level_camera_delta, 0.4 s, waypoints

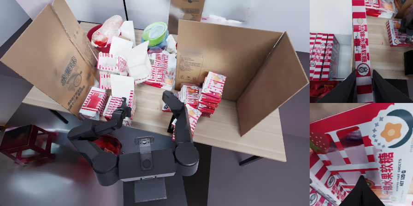R 121 1326 787, 21 97 14, -90 14 41, 0. L -218 1079 582, 23 72 65, 97 -12 -21, 26. Camera 1390, -2 86 51, 100 2 0

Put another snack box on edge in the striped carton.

R495513491499499499501 L440515504508497512489
